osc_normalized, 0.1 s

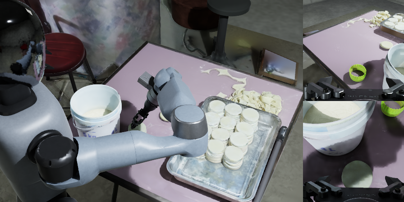R 460 73 89, -13 42 -90, 95 32 1, 103. L 302 441 248, 75 -33 -57, -40 -92 0, 103. Camera -224 -858 1243, 46 58 -67, 78 -63 0

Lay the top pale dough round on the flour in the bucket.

[-0.007, 0.016, -0.005, 0.000, 0.000, 0.000, -1.00, 0.000, 0.000, 0.000, 0.000, 0.000, 0.000, -1.00]
